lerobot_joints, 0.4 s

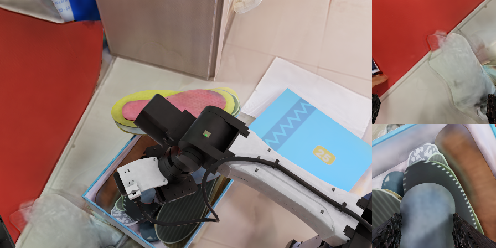R joints 30 88 91 -74 -18 -58, 258 -22 227, 12 41 -90, 99 -2 12, 47. L joints 13 77 99 -83 6 9, 280 282 300, 47 2 -88, 4 -100 0, 94. Camera 29 26 918, 42 -21 -88, -44 -90 1
{"right_j1.pos": 29.7, "right_j2.pos": 87.7, "right_j3.pos": 90.9, "right_j4.pos": -74.2, "right_j5.pos": -17.5, "right_j6.pos": -58.3, "right_grip.pos": 50, "left_j1.pos": 13.2, "left_j2.pos": 77.5, "left_j3.pos": 98.6, "left_j4.pos": -83.0, "left_j5.pos": 5.7, "left_j6.pos": 9.5, "left_grip.pos": 100}

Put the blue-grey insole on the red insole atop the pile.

{"right_j1.pos": 29.6, "right_j2.pos": 89.7, "right_j3.pos": 97.9, "right_j4.pos": -79.1, "right_j5.pos": -16.1, "right_j6.pos": -55.8, "right_grip.pos": 46, "left_j1.pos": 13.2, "left_j2.pos": 77.5, "left_j3.pos": 98.6, "left_j4.pos": -83.0, "left_j5.pos": 5.7, "left_j6.pos": 9.5, "left_grip.pos": 100}
